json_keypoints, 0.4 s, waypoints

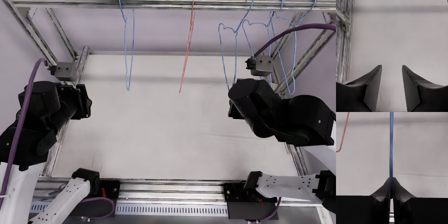R 204 -171 367, 85 4 -52, 0 -100 -8, 4. L 220 288 325, 88 -3 -48, -4 -100 -1, 35. Camera -115 14 853, 49 1 -87, 2 -100 0
{"right": {"points": [101.8, -175.7, 429.0, 204.3, -158.8, 367.8, 204.4, -182.4, 365.9]}, "left": {"points": [114.6, 291.3, 382.5, 219.1, 260.1, 325.3, 221.1, 315.5, 325.6]}}

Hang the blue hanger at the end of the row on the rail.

{"right": {"points": [137.8, -189.6, 466.9, 234.3, -177.5, 395.9, 235.3, -197.5, 396.7]}, "left": {"points": [114.7, 291.3, 382.7, 219.2, 259.7, 325.5, 221.2, 315.9, 325.9]}}
